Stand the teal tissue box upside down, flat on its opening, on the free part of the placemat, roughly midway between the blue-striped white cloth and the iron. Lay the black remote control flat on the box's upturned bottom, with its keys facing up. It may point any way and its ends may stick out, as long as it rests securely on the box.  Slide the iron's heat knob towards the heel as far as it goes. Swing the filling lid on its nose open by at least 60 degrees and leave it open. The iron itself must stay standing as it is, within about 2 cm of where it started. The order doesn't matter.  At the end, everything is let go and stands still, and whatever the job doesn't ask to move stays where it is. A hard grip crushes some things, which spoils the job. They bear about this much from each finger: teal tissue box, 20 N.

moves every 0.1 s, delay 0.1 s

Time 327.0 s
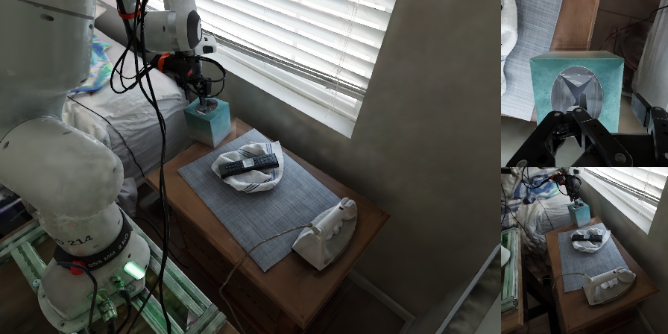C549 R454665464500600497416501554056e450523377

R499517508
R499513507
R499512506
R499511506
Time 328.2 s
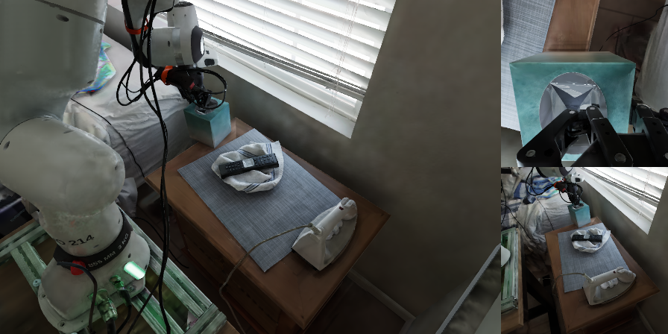C549 R454674465500600498416501554028e451528382

R499501504
R499501502
hold
hold
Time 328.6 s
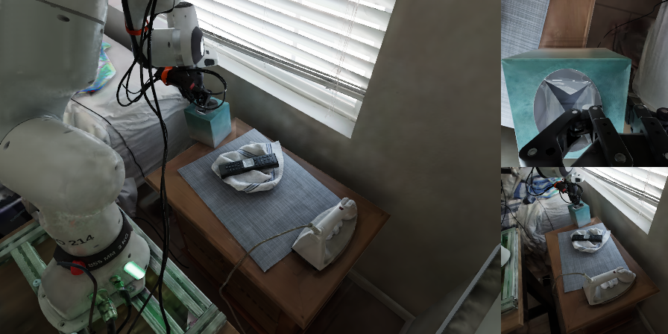C549 R453674466499600500416500554028e451529382

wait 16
R501500498496500494500
R502499498492500488500
R503499498488500482500
R504497501487501478500
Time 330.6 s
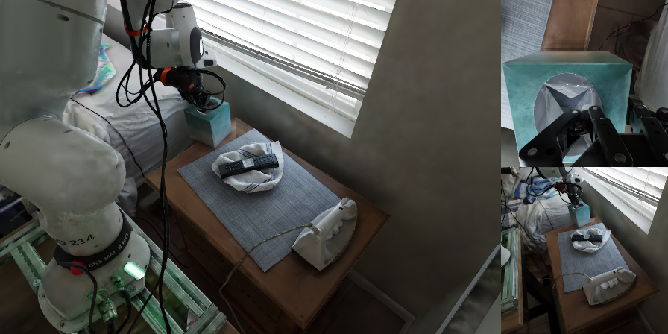C549 R453675464504600495416506553028e448529383

R506496505488501477500
R509497507489501478500
R512497508491501481500
R514497508493501483500
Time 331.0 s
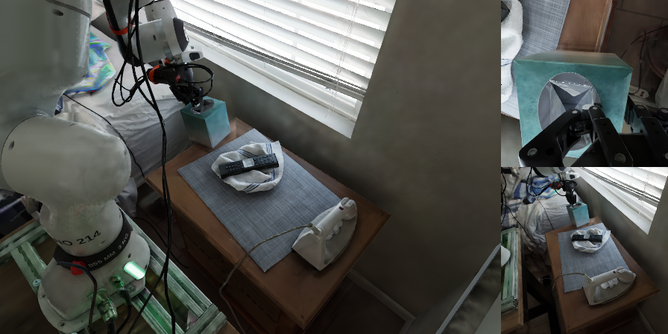C549 R451673463520597483418526551028e440530387

R515495508495501486500
R515493508496501488500
R515489507498501490500
R515485506499501491500
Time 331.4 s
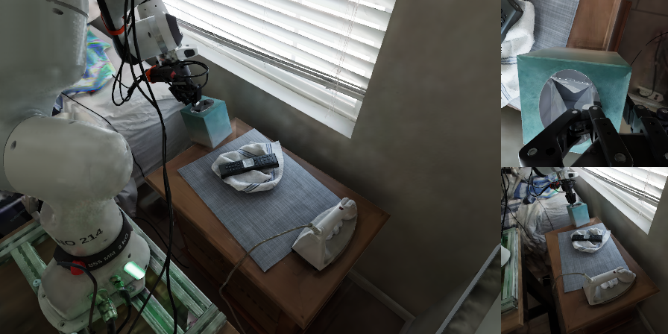C549 R452673463526594479419533549028e437532388

R516476504499501492500
R517466502499501493500
R517457500500501493500
R517451498500501494500
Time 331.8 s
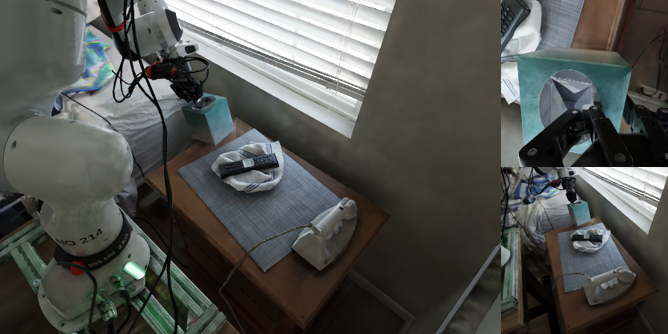C549 R454668464528594479421535550028e436530387

R514460496499500495500
R511472494499500495500
R508484492499500496500
R507491493498500497500
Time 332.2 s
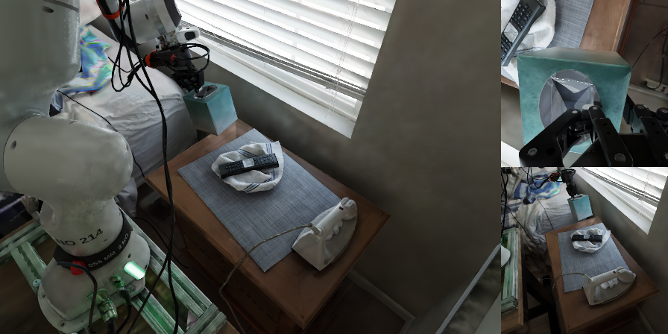C549 R456660465530593480421536550028e436526384

R507493494498500497500
R507492496499500497500
R506492497499500497500
R505493498
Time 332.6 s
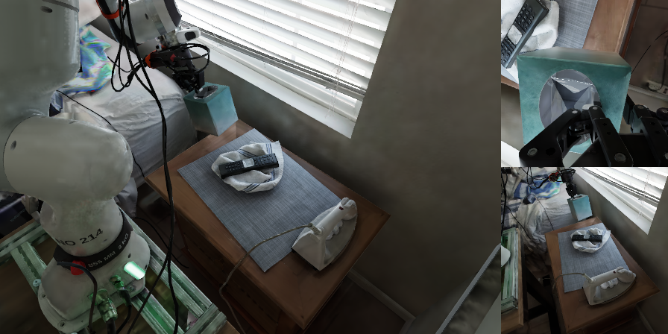C549 R456659464530593479422537550028e436525383

R503495499
R501497500
hold
hold
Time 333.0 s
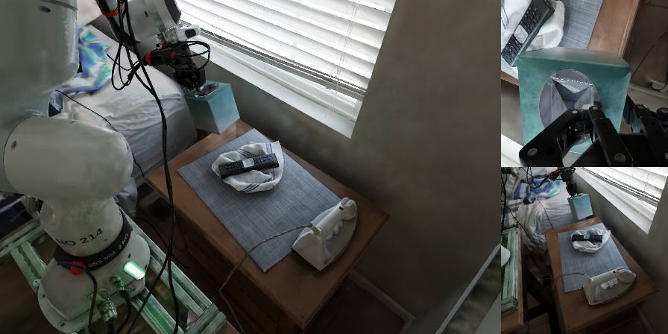C549 R457658463532592478422538550028e435525383

hold
hold
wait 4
R507496488499506500500
R514490476498511499500
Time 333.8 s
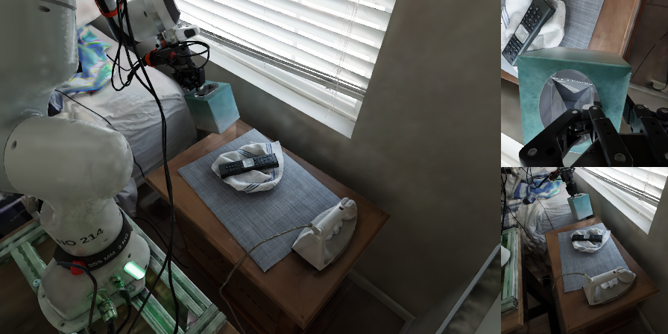C549 R458658463532592478423539550028e435524382

R519485465497515500500
R520484459497519501500
R519485455497521502500
R514488460498519503500
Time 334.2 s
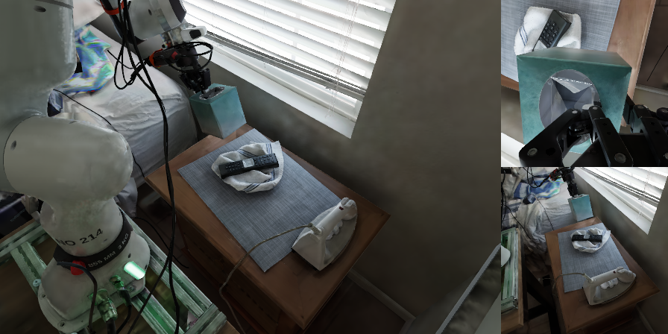C549 R465654453532590470433544560028e437521380

R513493459498521503500
R512497458497523503500
R508499466498519503500
R510501465498520503500
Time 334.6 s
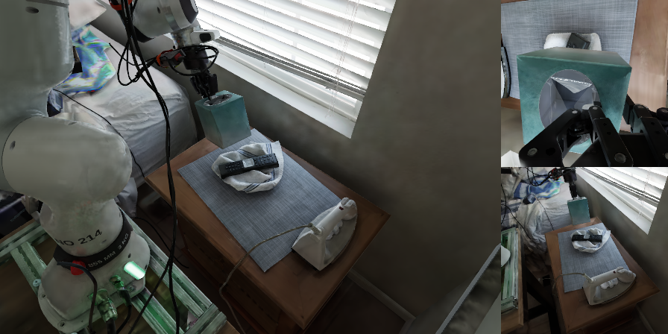C549 R472652441525589461446546570028e439518376

R511502463498522503500
R508501469498519503500
R510501467498520503500
R511500465498522503500
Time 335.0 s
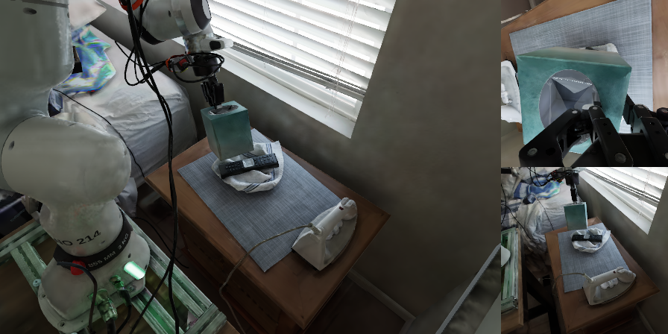C549 R477653432518587455460549578028e441517374

R507500472499519503500
R509500469499520503500
R510500466499522503500
R506500472499519503500
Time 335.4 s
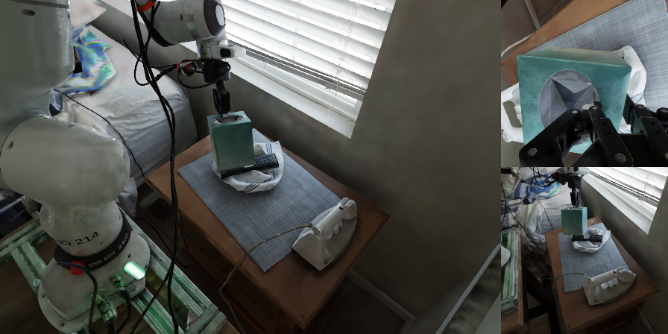C549 R482654422510586450476551582028e444517372

R509500469499520502500
R510501467498522502500
R506500474499519502500
R509501471499521503500
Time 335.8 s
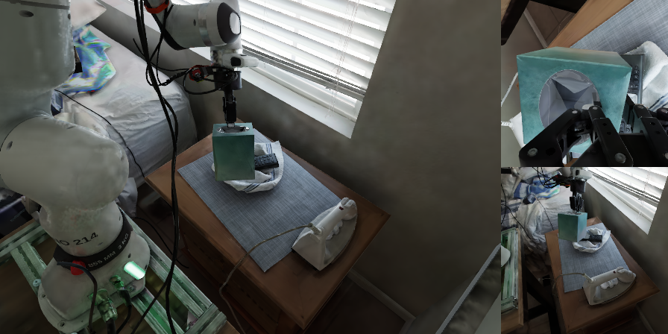C549 R487654412501584446492554584028e447516370

R511501469499523503500
R507500475500519503500
R510500472499520502500
R510500469499522502500
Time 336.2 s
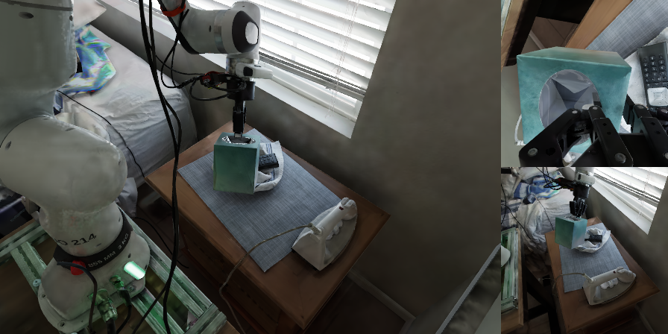C549 R492655402491583445507556583028e451516369

R507500476500519502500
R509501473500521502500
R511501471499523502500
R508500477500520502500
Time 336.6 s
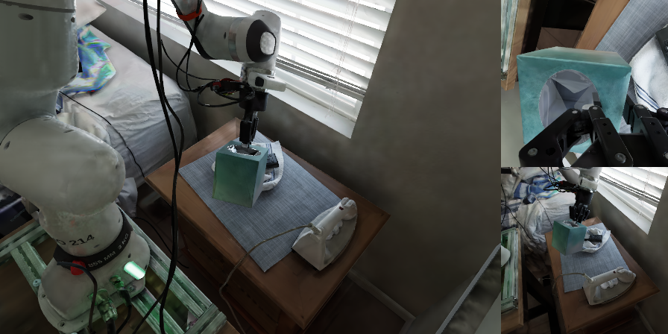C549 R497655392481581445523558578028e454516367

R510501474500521502500
R512502472499523502500
R508502478500519502500
R511506476500519502500
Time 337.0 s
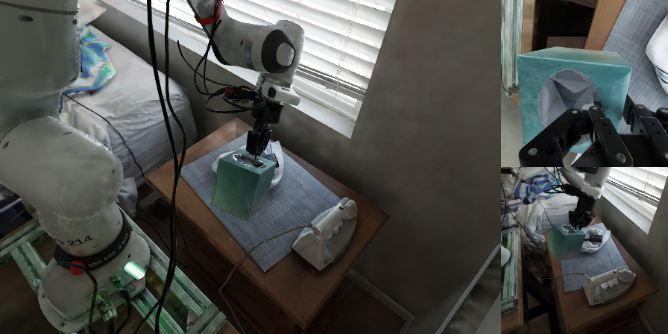C549 R502655382471580447537560571028e457516364

R513509473499520502500
R509509480499517502500
R511515477499515502500
R512521476498514503500
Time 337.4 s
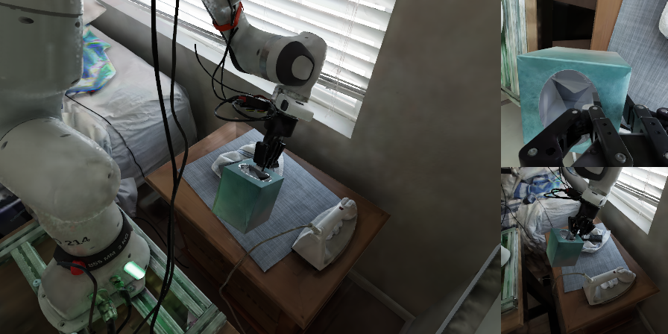C549 R506656373464579450548561563028e461516362

R509521481499511503500
R511528480499509504500
R513534481499506504500
R514536484500504504500
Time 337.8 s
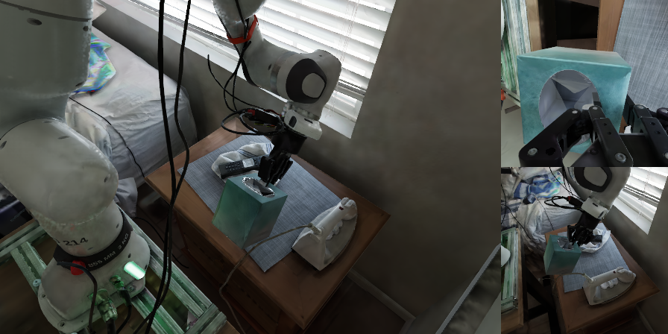C549 R508660364458576450552565556028e466520363

R516540489501502503500
R516542494501501503500
R516540503502501502500
R516539510503501502500
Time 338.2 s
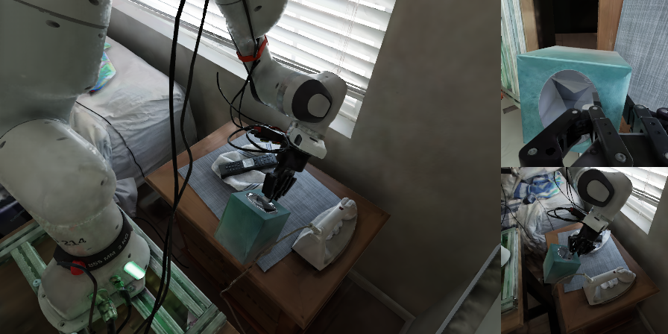C549 R510669358456573448551568553028e470525366

R520535520504501502500
R524533527505501502500
R526533531505501502500
R525535531504501502500
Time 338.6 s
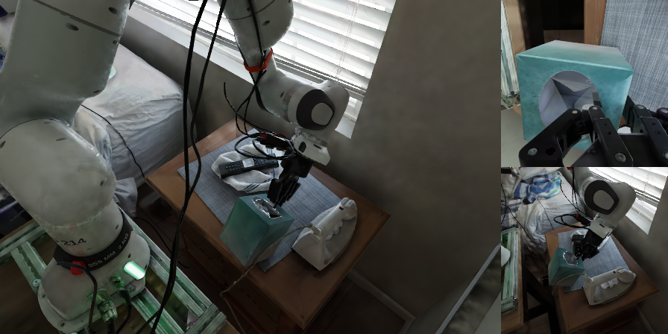C549 R515675362457574448552567553028e474532370

R522537529504502503500
R519540527503502504500
R517541524503502504500
R516542523503502504500
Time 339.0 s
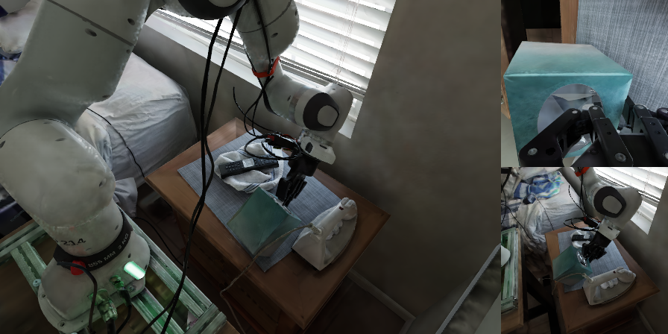C549 R520683368458574448552567554028e478541373

R514535522504502504500
R513528522504503504500
R514519523505503503500
R515512524506503502500
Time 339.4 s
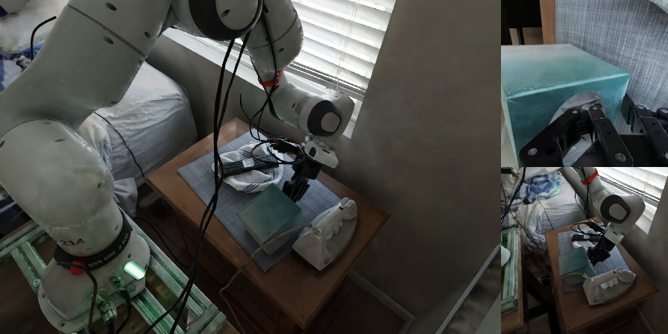C549 R524689371458574448552567554028e481548376

R514498524507503501500
R512485523508503500500
R510469521511502498500
R508454520513502496500
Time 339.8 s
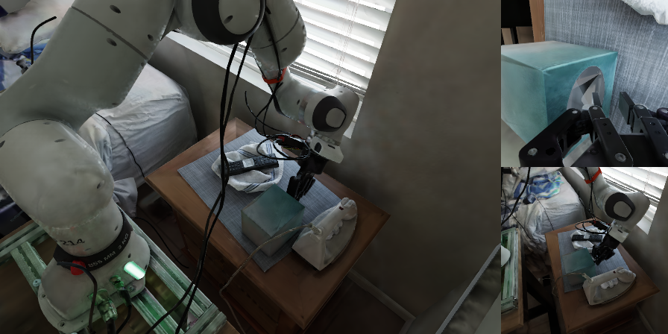C549 R529687376461577450554563556028e480546374

R506442518517502492500
R504436515520502490500
R494450504519501490514
R484465496517500492514
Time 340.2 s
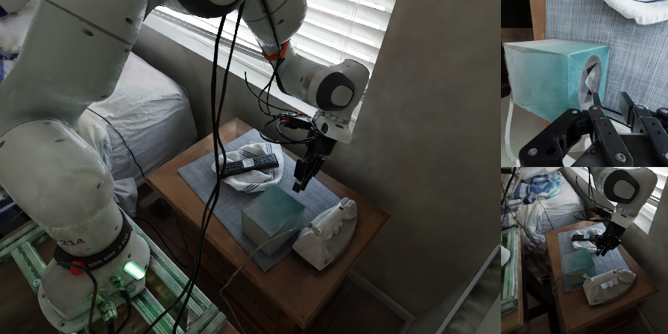C549 R534670380468586461560550562030e476533369

R481484493512500495512
R480498492509500497500
R484505493507500498500
R488508494506499498500
